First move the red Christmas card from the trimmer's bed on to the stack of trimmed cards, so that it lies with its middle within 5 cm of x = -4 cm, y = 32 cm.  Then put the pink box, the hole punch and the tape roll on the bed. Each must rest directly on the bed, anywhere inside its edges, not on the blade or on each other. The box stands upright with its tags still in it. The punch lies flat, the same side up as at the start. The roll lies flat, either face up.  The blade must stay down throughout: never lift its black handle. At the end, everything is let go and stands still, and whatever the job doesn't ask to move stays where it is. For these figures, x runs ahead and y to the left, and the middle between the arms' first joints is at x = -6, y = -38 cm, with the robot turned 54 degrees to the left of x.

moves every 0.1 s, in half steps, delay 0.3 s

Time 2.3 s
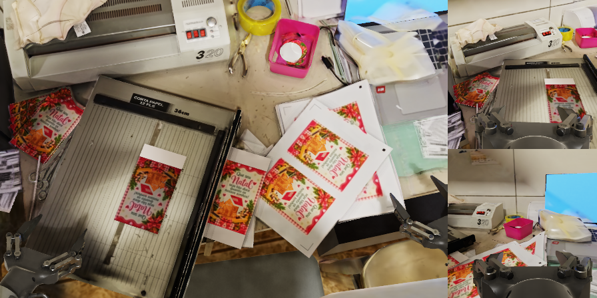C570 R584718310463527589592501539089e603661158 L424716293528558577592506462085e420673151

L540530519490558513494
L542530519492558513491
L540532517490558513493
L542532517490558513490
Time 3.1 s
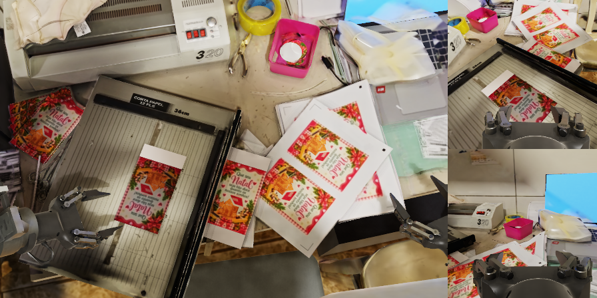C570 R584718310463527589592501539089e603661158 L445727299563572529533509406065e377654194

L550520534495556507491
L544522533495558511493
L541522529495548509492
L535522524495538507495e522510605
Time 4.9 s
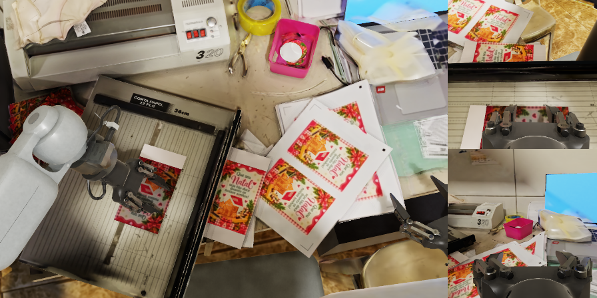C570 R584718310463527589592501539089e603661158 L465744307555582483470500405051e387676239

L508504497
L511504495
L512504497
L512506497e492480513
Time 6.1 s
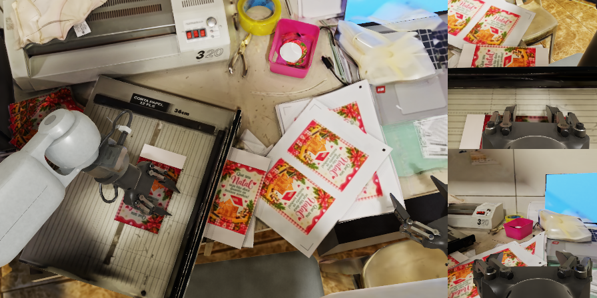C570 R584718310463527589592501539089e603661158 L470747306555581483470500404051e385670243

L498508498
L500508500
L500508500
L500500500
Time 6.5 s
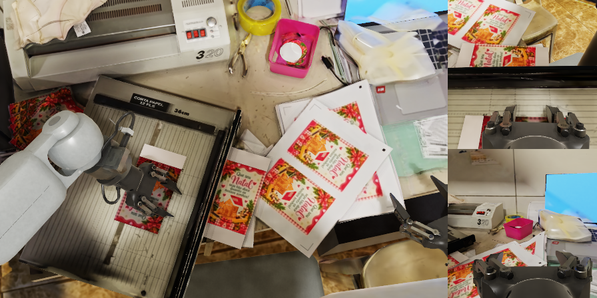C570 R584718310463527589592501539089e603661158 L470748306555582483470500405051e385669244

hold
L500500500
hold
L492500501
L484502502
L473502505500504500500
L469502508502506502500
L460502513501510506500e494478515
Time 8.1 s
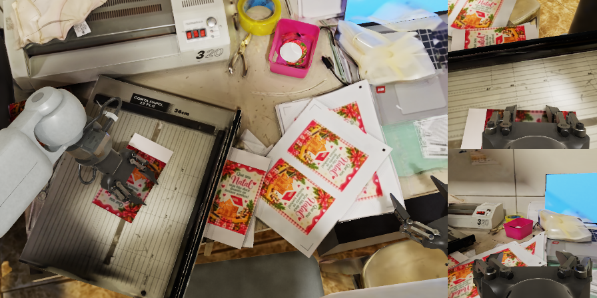C570 R584718310463527589592501539089e603661158 L455748313546586476453500412051e385663252

L464502532503504506500
L458502529503502506500e502474520
L458502529503502506500e500468520
L455502527503500508500
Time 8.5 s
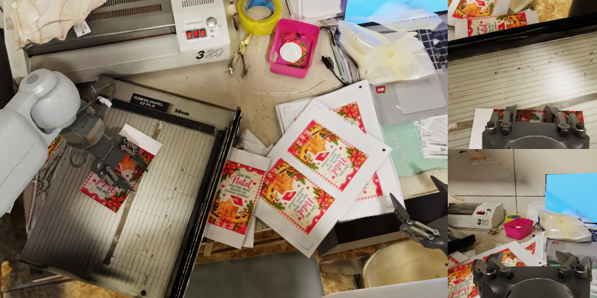C570 R584718310463527589592501539089e603661158 L448748320541588477450500413051e386660257

L457502527503500506500
L457502527503502506500
L455502527503500508500e502476516
L450502530505500509500e500472516
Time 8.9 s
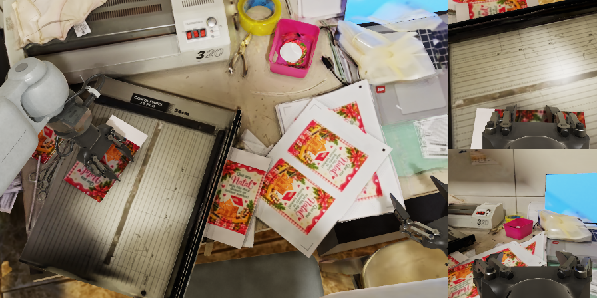C570 R584718310463527589592501539089e603661158 L440748326537590479449501414051e387655260

L442502531505500509500
L442502531505500509500
L444502532505500509500
L444502532505500509500
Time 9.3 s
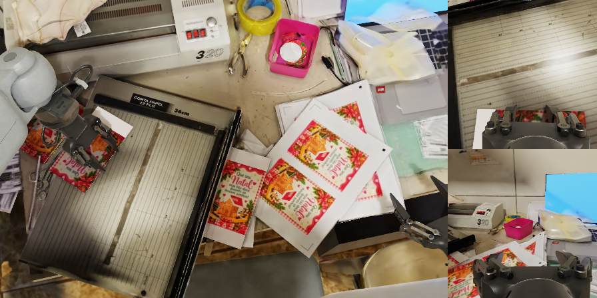C570 R584718310463527589592501539089e603661158 L430748332532593482449501414051e387652262

L444500534505500509500e508478519
L444500534505500509500e508476521
L442500531503500510500
L442504529501498506500
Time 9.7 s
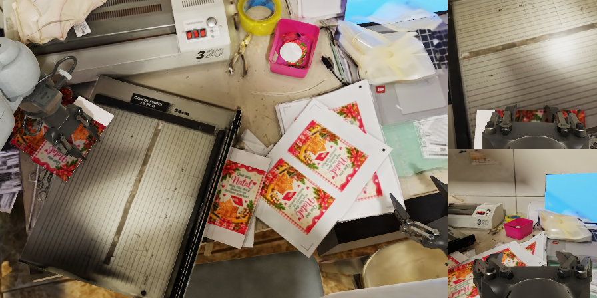C570 R584718310463527589592501539089e603661158 L420748339527595485449501414051e388651265

L446506532
L444506530
L447506526
L464470512500494502500e499474506
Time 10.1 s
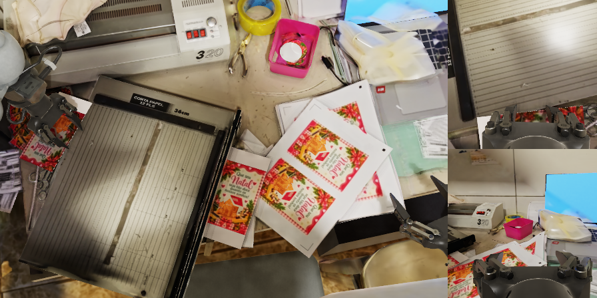C570 R584718310463527589592501539089e603661158 L410748344523596487448500414051e390648268

L478432501502490502500e478454485
L477410487504490504500
L477414471502490502500
L482428466502492500500
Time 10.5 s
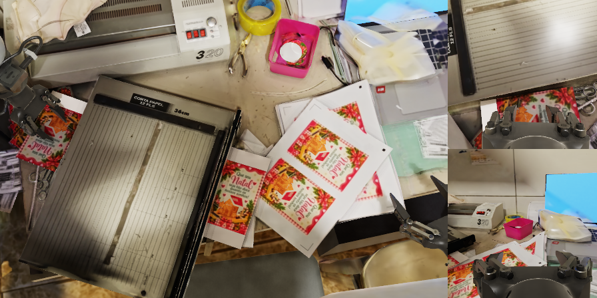C570 R584718310463527589592501539089e603661158 L401743348522597488452500412051e391645270

L485436470502494500500
L495454477e479460471
L497468488502498500500e488462484
L497486492
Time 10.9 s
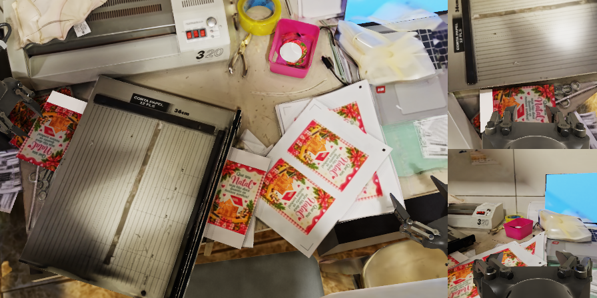C570 R584718310463527589592501539089e603661158 L395728342521597490459500409051e384637262

L499496494
hold
hold
hold
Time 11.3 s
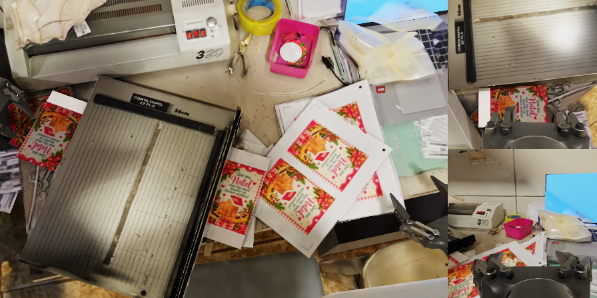C570 R584718310463527589592501539089e603661158 L395724340521597491460500408051e381633259

R490496513493498495500
R481492526485496492500
R456474553476488485500
R441468574466484478500
R423454592463478474500
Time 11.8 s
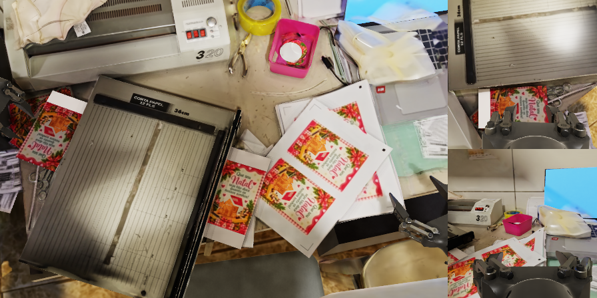C570 R583719312463534586592501539089e608662163 L395724340521597491460500408051e381633258

R418456599463476474500
R417458607463474472500e706370840
R415472603458470467500e655262893
R417498605465494472489e578256882
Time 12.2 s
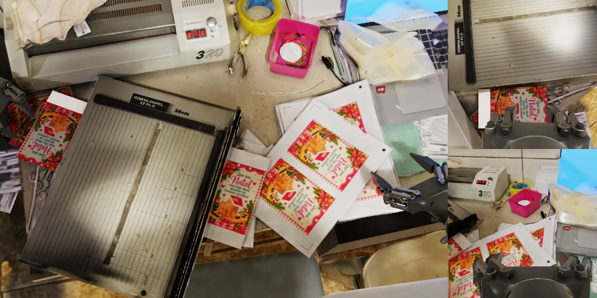C570 R572717326464564568589503545089e629660188 L395724340521597491460500408051e381633258

R399506619476516477489e504276881
R383518619484530482482e435306867
R388532614490540485488e380344836
R395542609492544485483e343392794
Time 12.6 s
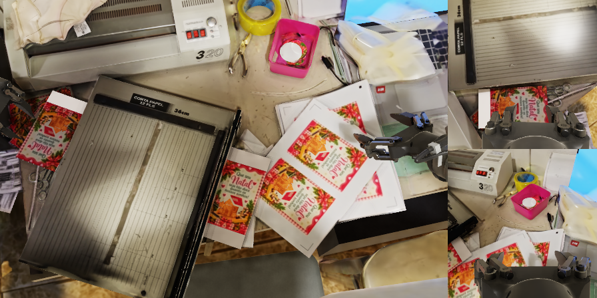C570 R563713344468575558589502546081e646639236 L395724340521597491460500408051e381633258

R396546601495542487489e326442745
R397546593499536490484
R406544584499530492489
R418542583501532494483
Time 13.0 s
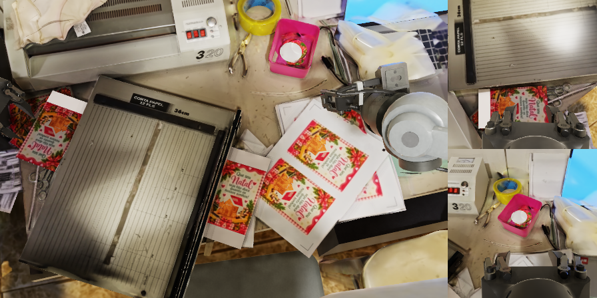C570 R548717365491579560599499516061e630619283 L395724340521597491460500408051e381633258

R419538587502534496488
R422538580500532496485
R427534576500532498490
R441526556502524498491
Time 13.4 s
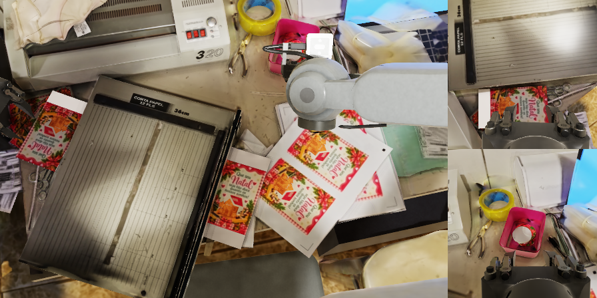C570 R534725382510579560599495490042e600621308 L395724340521597491460500408051e381633258

R457518537502514498495
R478512516500506500500e469526506
R491504505e494518501
R498504498
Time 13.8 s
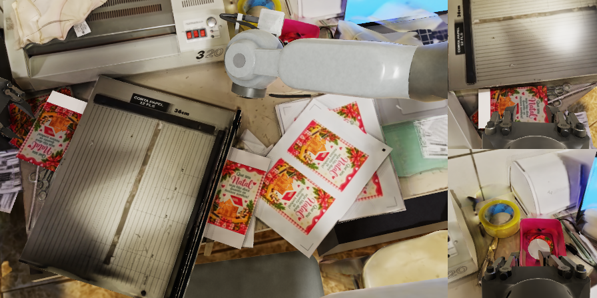C570 R524730394522578558596493473031e581628316 L395724340521597491460500408051e381633258

hold
hold
hold
R505516509498498500500
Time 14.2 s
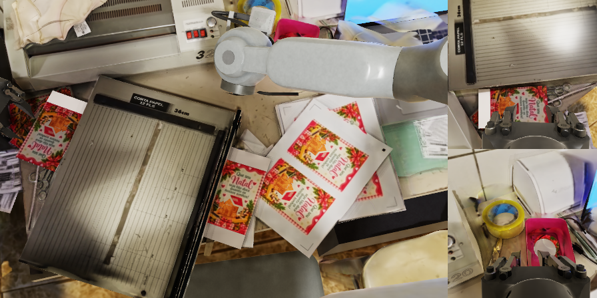C570 R522731394522578558596494472030e578631316 L395724340521597491460500408051e381633258

R506532517498496500500
R509544523500496498500
R511548523
R508544519
R506536519e496532498
R506532521e496532498
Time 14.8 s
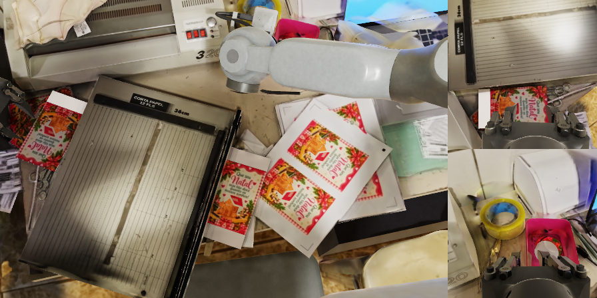C570 R524738399521579558597493475030e577634316 L395724340521597491460500408051e381633258

R504534519
R504530519
R502526518
R499516510500498500469
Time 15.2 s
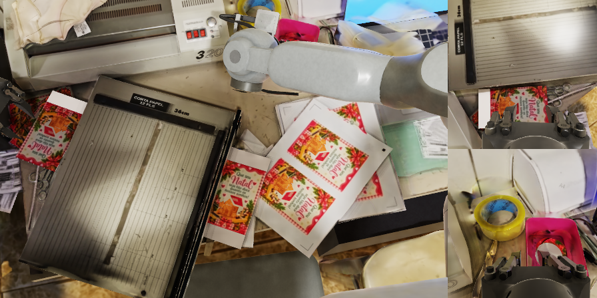C570 R526744403521578558596493475030e576640316 L395724340521597491460500408051e381633258

R498508502500498500469
R496502500500498500480
hold
hold
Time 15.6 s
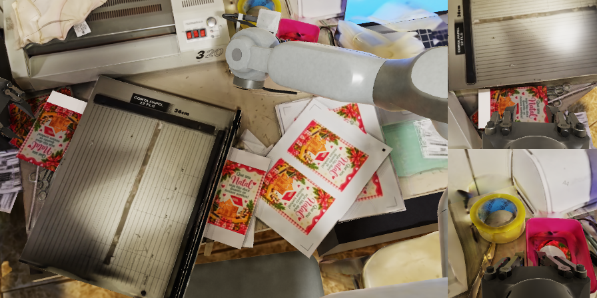C570 R527747405521578558597493475011e574642316 L395724340521597491460500408051e381633258

R496502498
R498488496
R499476494
R501452494
R502434496
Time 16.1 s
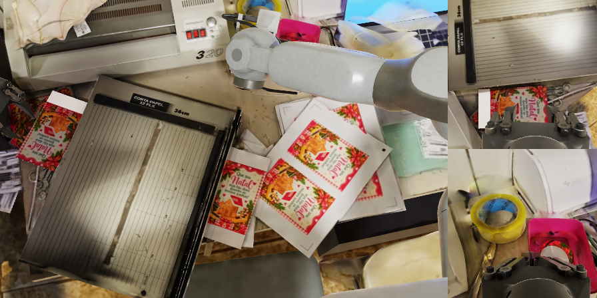C570 R526747405521578558597493475002e575642316 L395724340521597491460500408051e381633258

R500440498
R500454500
R502476500
R502486502
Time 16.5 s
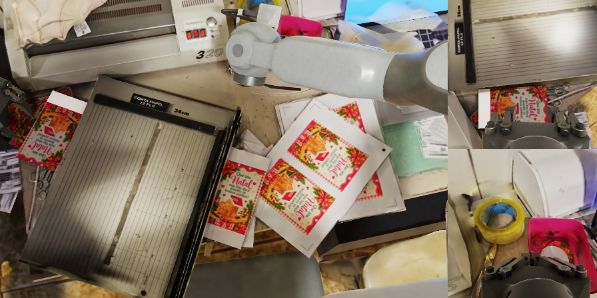C570 R526738403521579558597493476002e577637316 L395724340521597491460500408051e381633258

R502494502
R502494502
R502494502
R502494502
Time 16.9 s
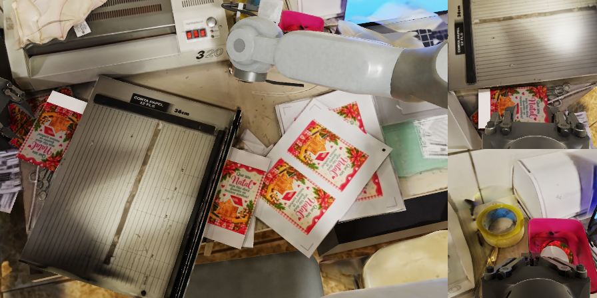C570 R526735403520579558597493476002e579635316 L395724340521597491460500408051e381633258

R502496502
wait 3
R493488487500494500498
R487478472500488500498
R474460447500476500498
R468448428500468500498
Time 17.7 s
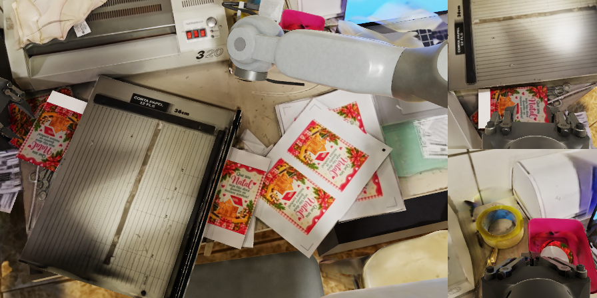C570 R526734402520579559597493477002e580633316 L395724340521597491460500408051e381633258

R456454412500462500498
R447468405500460500498
R439490398500458500498
R435500400500460500498
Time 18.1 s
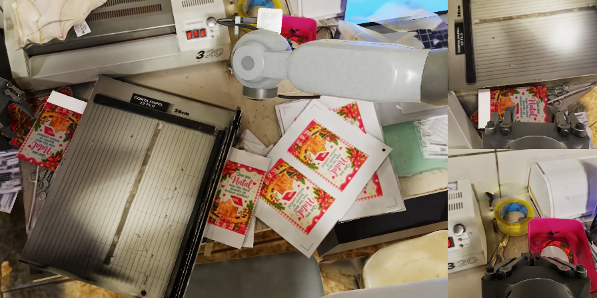C570 R519726390507578562600493497002e587628314 L395724340521597491460500408051e381633258

R435506398498462500498
R433506398498460500498
R433506400500460500498
R435506400500460500498
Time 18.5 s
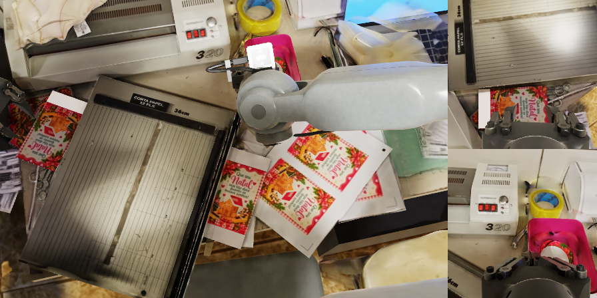C570 R505724370490578561597493525002e592623312 L395724340521597491460500408051e381633258

R431506397498460500498
R430506395498460500498
R430506395500460500498
R430506395500460500498
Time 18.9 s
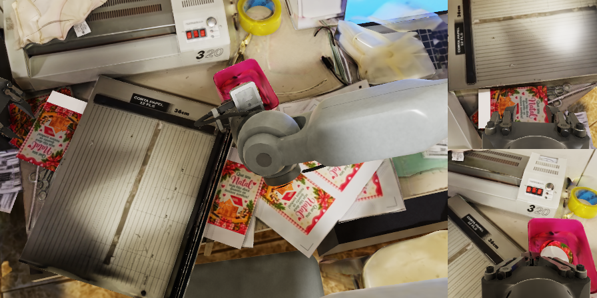C570 R492725351473578556586493551002e591622313 L395724340521597491460500408051e381633258

R430508395498460498498
R430506395498460498498
R430506395500458500498e460510511
R430506393500458500498e458514511
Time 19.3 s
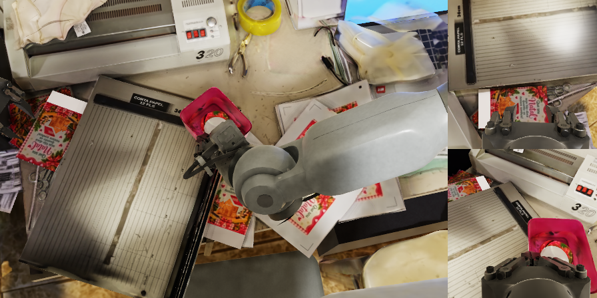C570 R478725331459579547569493572002e586622314 L395724340521597491460500408051e381633258

R430508391498460500498
R426506391498460500498
R430508393498460500498
R430508395498460500498e445526508
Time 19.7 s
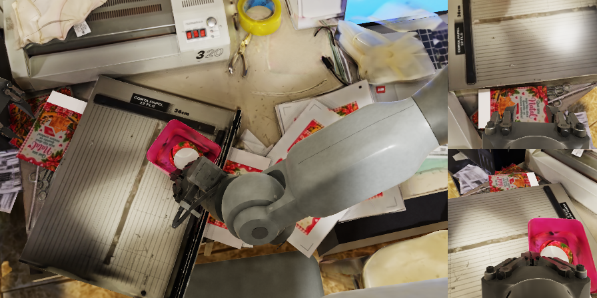C570 R465726311448579534546493588002e577623316 L395724340521597491460500408051e381633258

R445528417500474500498e451554506
R455546436498488502498
R475552455
R485542472e484564498
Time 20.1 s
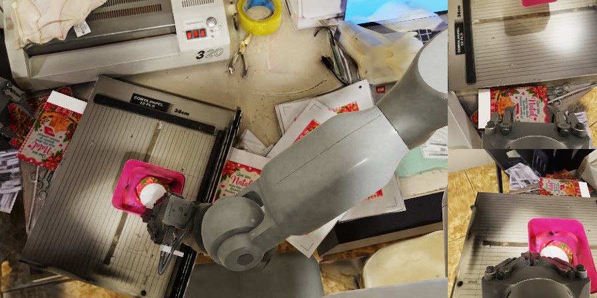C570 R452728293442578521524492597002e568627317 L395724340521597491460500408051e381633258

R493532487e502562496
R497528490
R500516498
R500508500e504516498
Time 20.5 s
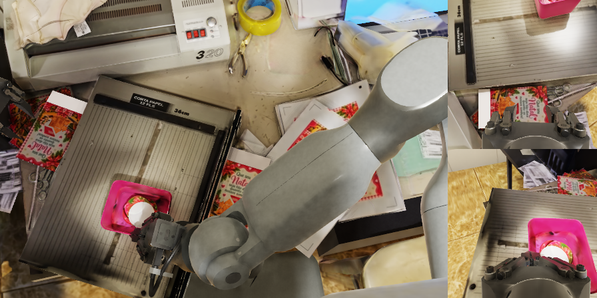C570 R448736287441579518521493598002e563637317 L395724340521597491460500408051e381633258

R500504500500502500522e504512498
R500504500500502500522
R500504500500500500518
R500502498500500500505
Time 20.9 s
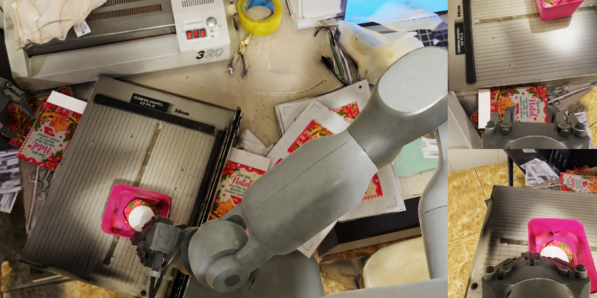C570 R448737287441579518521493597004e563641317 L395724340521597491460500408051e381633258

hold
hold
hold
hold
